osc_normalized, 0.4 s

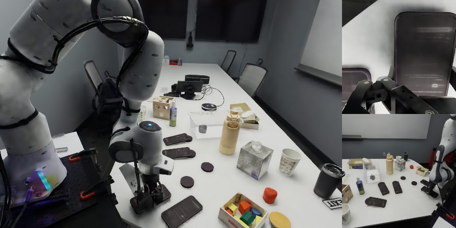R 328 -133 17, 0 2 -100, 0 100 2, 77. Camera 83 -608 653, 52 74 -43, 83 -56 3

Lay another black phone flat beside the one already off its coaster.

[0.003, -0.002, -0.002, 0.000, 0.000, 0.000, 0.15]
